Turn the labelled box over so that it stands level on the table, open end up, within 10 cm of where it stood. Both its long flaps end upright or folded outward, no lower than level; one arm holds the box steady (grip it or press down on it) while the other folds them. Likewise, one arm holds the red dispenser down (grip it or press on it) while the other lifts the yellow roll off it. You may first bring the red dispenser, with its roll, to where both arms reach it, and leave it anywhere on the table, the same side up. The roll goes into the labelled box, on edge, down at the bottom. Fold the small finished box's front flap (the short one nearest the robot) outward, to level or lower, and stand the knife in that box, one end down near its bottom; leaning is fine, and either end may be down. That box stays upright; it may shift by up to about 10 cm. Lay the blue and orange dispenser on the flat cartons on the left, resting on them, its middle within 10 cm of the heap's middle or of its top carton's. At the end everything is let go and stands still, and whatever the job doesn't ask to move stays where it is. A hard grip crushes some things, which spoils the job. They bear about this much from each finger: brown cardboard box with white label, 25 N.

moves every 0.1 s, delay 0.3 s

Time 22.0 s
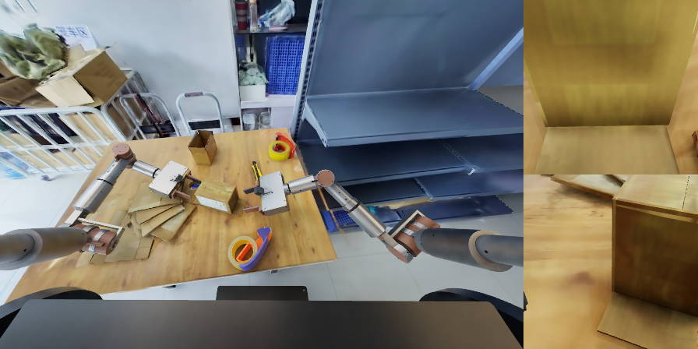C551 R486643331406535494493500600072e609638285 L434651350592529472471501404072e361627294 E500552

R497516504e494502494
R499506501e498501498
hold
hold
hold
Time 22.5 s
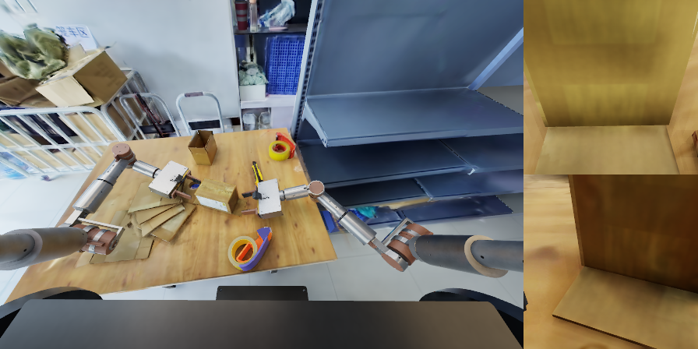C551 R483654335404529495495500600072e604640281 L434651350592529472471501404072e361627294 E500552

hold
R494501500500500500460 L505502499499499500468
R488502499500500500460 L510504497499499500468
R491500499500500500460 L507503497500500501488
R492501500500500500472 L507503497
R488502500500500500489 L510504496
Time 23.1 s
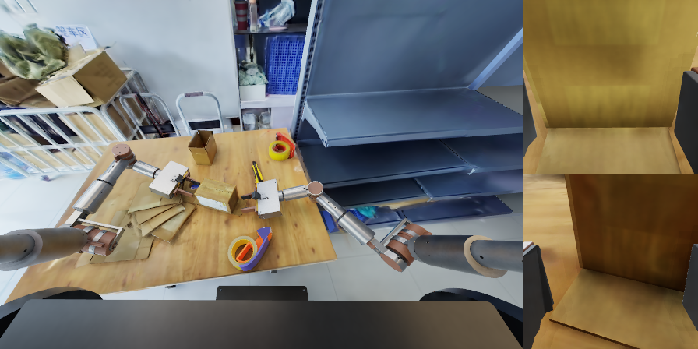C551 R481655335404529495495501600036e603640281 L435651349592529473472500404043e361628293 E500552

R491501499 L507502497
R496500500 L503500498
R497500501 L503500499
R497499501 L503500499
R497499501 L503499499
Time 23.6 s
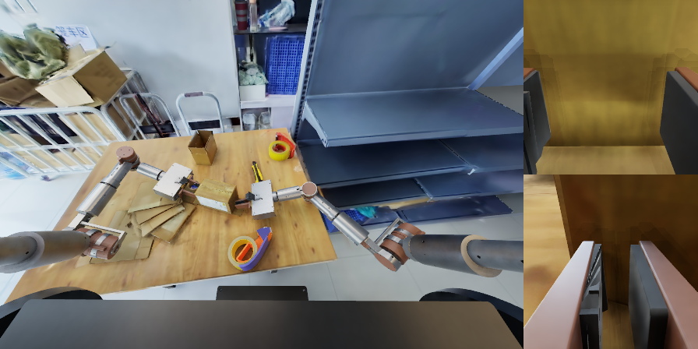C551 R477656334404529495495501600009e599639281 L438652348592530473472500404041e363629292 E500552

R498497501 L502497500499500499500
R499495500 L501495500499500498500
R500490500 L502491499499500496500
R501487499 L502488499498500494500
R501486499 L502486499498500493500
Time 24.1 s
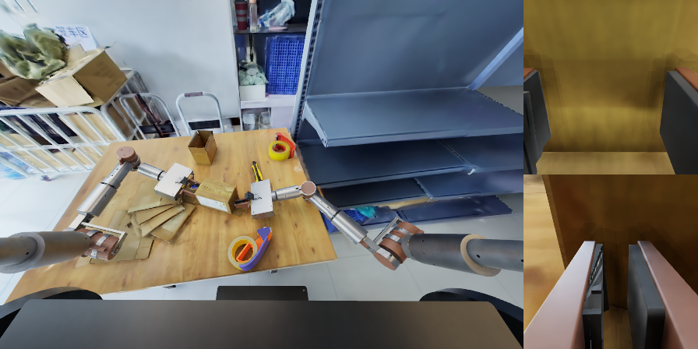C551 R476655335405530495495501600008e599639282 L439651348592529473472500404041e363630292 E500552

R501488499 L502489499499500494500
R501488500 L502489499499500495500
R500487500 L503487498498500494500
R500486499 L502487498498500493500
R501488499 L502490499498500495500
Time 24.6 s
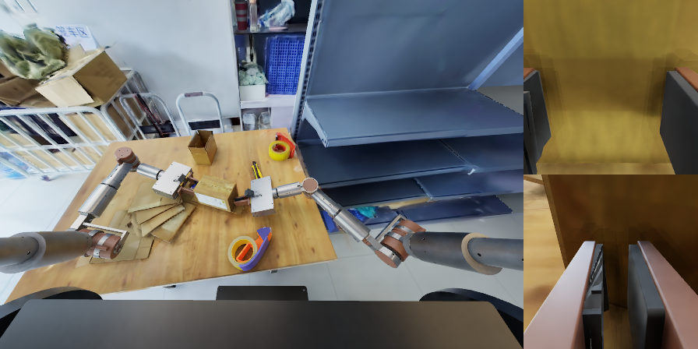C551 R477649334405530495495501600008e600638284 L440645347595517473472500404041e364630291 E500552

R501488499 L502489499498500495500
R501487499 L502487499498500494500
R500486499 L502487499498500493500
R500488500 L502489499499500494500
R500494500 L502495499
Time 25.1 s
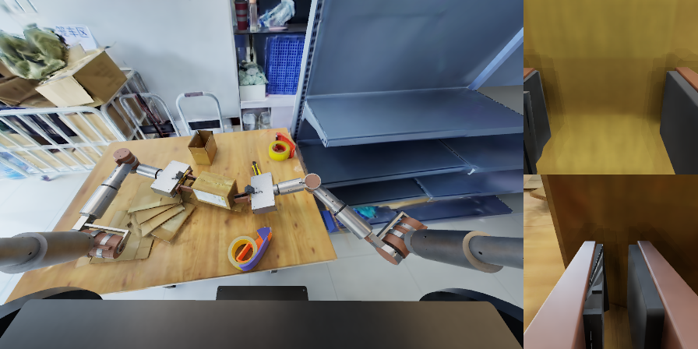C551 R477641334405530495495501600008e601637286 L441637347596504473472500404041e366631291 E500552

hold
hold
hold
L500500500477500507500
L500500500455500513500
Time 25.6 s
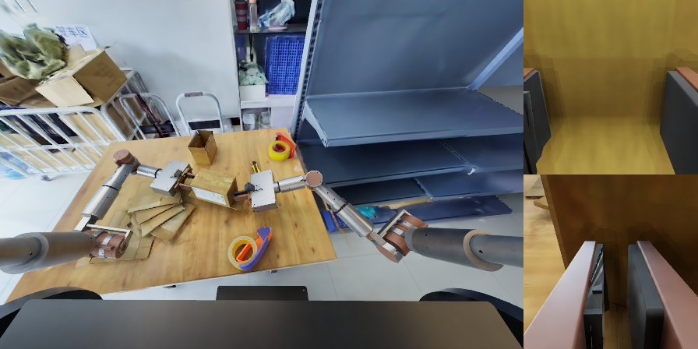C551 R478639334405530495495501600007e602637287 L441635346596500473473500404041e366631291 E500552

L500501499452501514500
L500501499452501514500
L501500499452500514500
L500500499452501515500
L500501499452501514500
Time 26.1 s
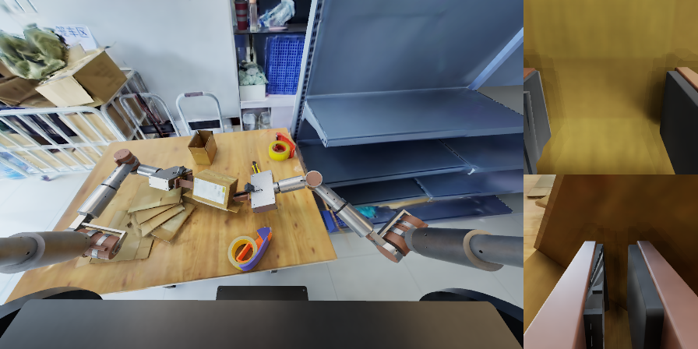C551 R477639333405530495495501600007e602637286 L441635348596500473481430431041e362629292 E500552

L500500499452500514500
L500500499452500514500
L500500498452501514500
L500500498451501514500
L500500499451500514500
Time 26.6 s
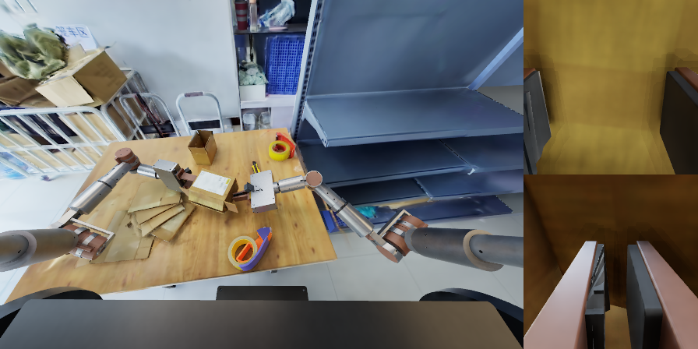C551 R477639333405529495495501600007e602637286 L441636348596501473509405529041e353623294 E500552

L500500499452501514500
L500500499452501514500
L501500500452500515500
L501500499452500514500
R500506500 L500505499475500513500
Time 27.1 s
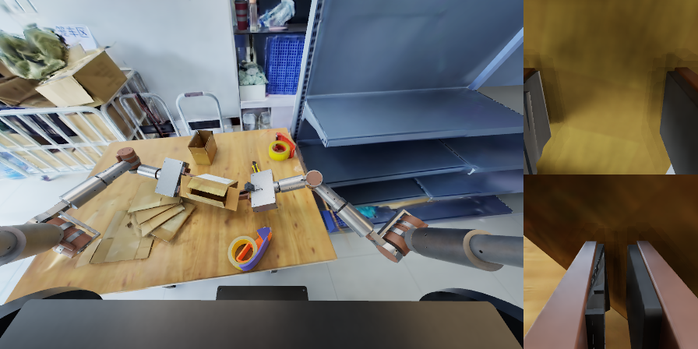C551 R477638334404529495495501600007e602637286 L441637348596501471527465590041e347616298 E500552

R501512499 L500511499499501513500
R501509499 L500508498503501509500
R500509498 L500508498502502509500
R501512499 L500511499503502512500
R501510499 L500508500503501508500
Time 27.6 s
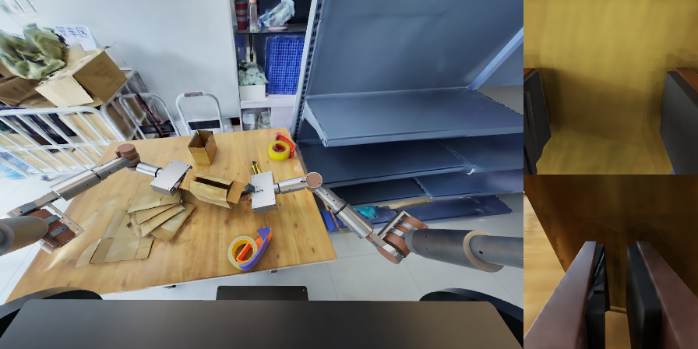C551 R478642334405529495495500600007e602637285 L441640347595512471528508596041e341608301 E500552

R500510499 L499508499503501509500
R501512499 L499511499503501512500
R501510499 L499508499503501509500
R500510498 L500509499503501509500
R501512498 L500512499503501512500
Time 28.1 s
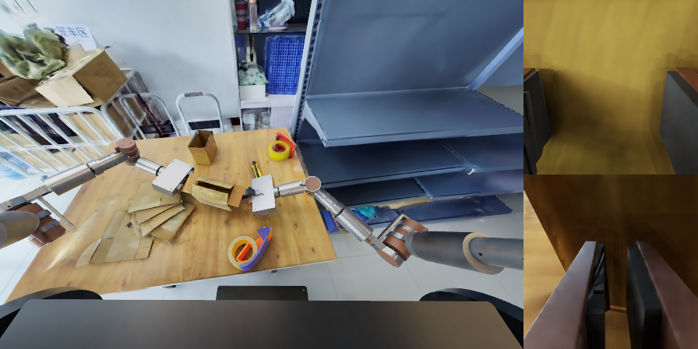C551 R478648333405529495495500600007e602639283 L441646347589534470529509595041e339602304 E500552

R501509499 L499508499503501509500
R500507500 L500505499501501503500
R500506500 L500506500
R500504499 L500505501
R501504500 L500503500
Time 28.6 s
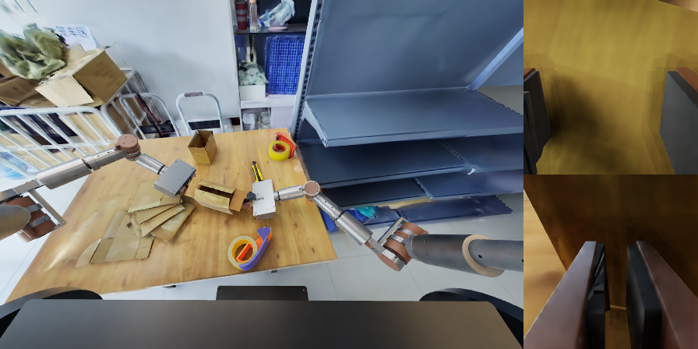C551 R478653333405529495495500600007e602639281 L441650347583547471529509595041e337598306 E500552

R503503499 L498503500
R504502498 L496502501
R508499500 L492498503
R512497501 L489494504
R513497501 L489493505
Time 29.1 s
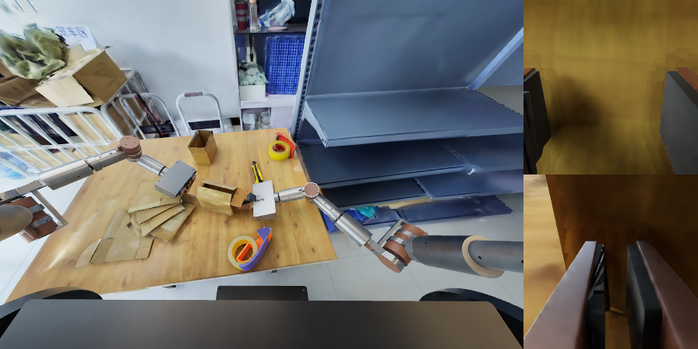C551 R479654332404529495495500600007e602640280 L440653347583547470529509595041e338598306 E500552

R511497501 L491495504
R511496501 L491494504
R512495501 L490492504
R512495501 L489491504
R512495501 L489492504
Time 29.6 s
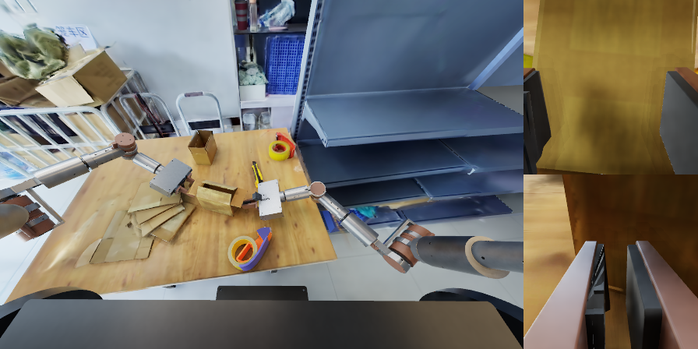C551 R486652333404529495495500600007e608640280 L435649348583547470529510595041e336596306 E500552

R512494501 L490492504
R512495501 L491492504
R508492501 L494490503
R504488500 L496487501
R503487500 L497486501
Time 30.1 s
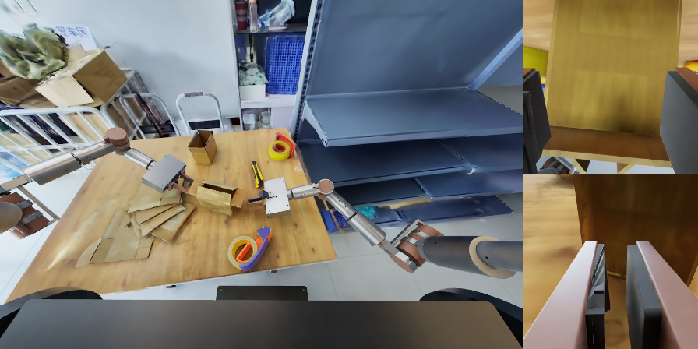C551 R491649333404529495495500600007e612640281 L430645350583547470529510595041e334593305 E500552

R503488501 L497487502
R502492501 L498492501
R502492500 L499491501
R503489500 L498488501
R503487501 L497486501
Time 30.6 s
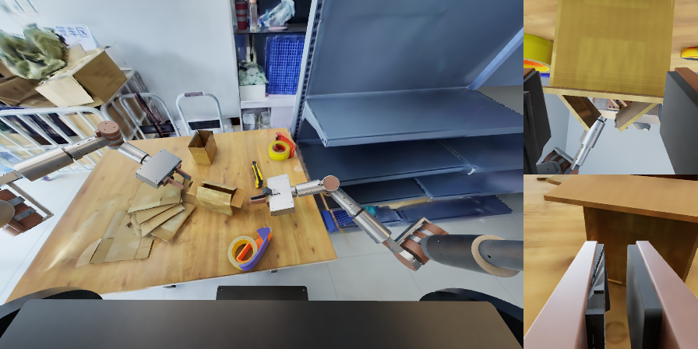C551 R493644333404529495495501600007e615639282 L428639351583547470529509595041e332589305 E500552

R503487501 L497486501
R502492500 L498491501
R500497500 L500497501
R500500500
hold
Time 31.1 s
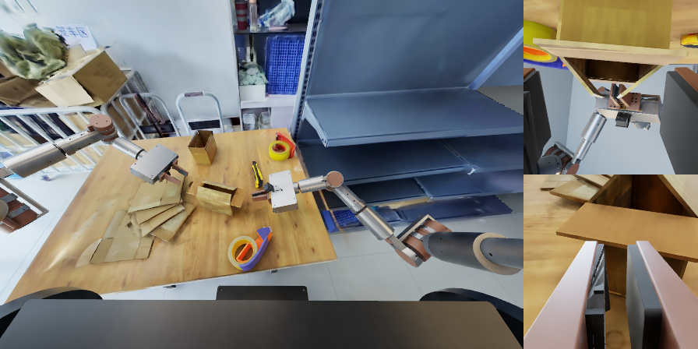C551 R495638333404529495495501600007e616638284 L427633351583547470529509595041e331587305 E500552

hold
R499502500504500499500e501500501
R497507500516498496500e504498502
R496512499531496493500e508496505
R496512500543494491500e513494507
R497508499550491489500e514493508
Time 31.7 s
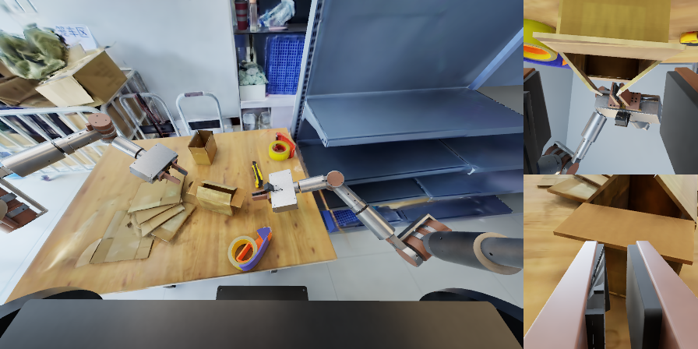C551 R494640333406534499493482598007e619637285 L427633351583547470529509595041e330586305 E500552

R497500498554490490500e515492508
R497493495552489492500e516492508
R498490492546489493500e514493507
R498489493536491495500e510494505
R499493495521494497500e506496503
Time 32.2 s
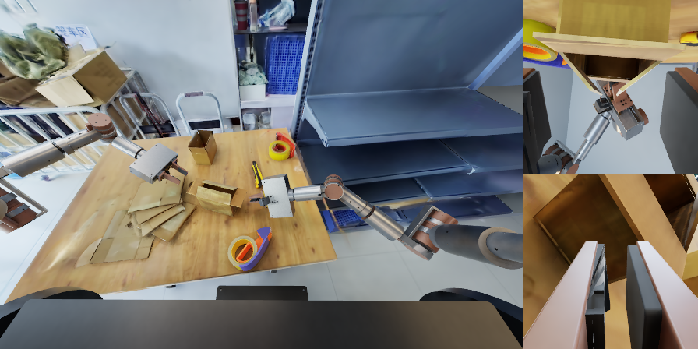C552 R492641332411541520472416547007e624635288 L427633351583547470529509595041e330586305 E500552

R500497498507498499500e503498501
hold
hold
hold
hold
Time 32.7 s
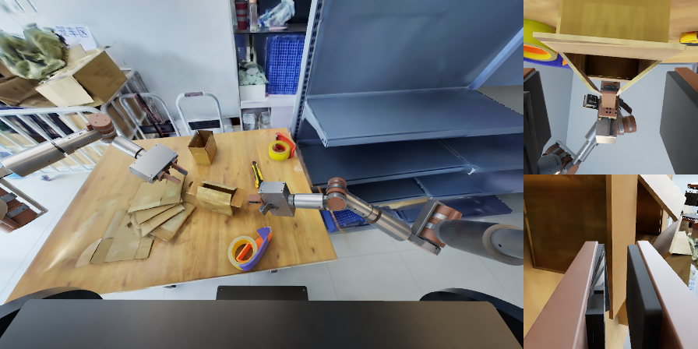C552 R491637330411537526465407511007e628633290 L427633351583547470529509595041e329585304 E500552

L493500502505499501500e492495494
L475497507517498503500e476482480
L458490511531498507500e462464466
L453481509539501512500e459448460
L460475503538506514500e467440463
L475475497532509513500e480444472
L488483495520508509500e490462484
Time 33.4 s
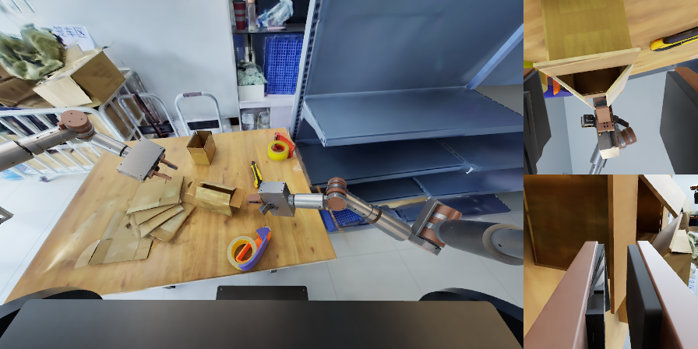C552 R491637330411537526465407511007e627633290 L410626356577564498531465588041e318572293 E500552

L495495497506503504500e497485495
L498500500
hold
hold
hold
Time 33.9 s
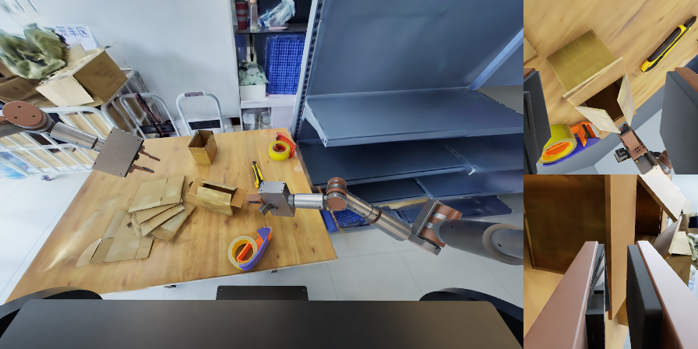C552 R491637330411537526465407511007e628633290 L406619356570571510542448574041e311556285 E500552

L499500500501501500500e500500500
L496499501502502501500e499498498
L491499503504502502500e499495497
L486499505507503503500e498492494
L483500505508505505500e498490494
L480500506509506507500e499488494
L479498507511507507500e499485494
